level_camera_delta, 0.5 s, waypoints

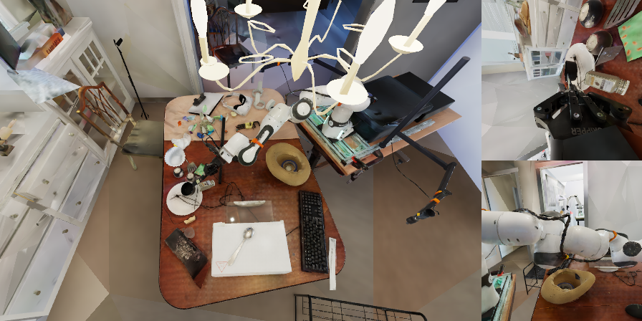R -221 1045 564, -70 42 -57, 35 91 24, 3. Camera 1195, 0 84 55, 100 0 0

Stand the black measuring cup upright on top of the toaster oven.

R500471500500500505497
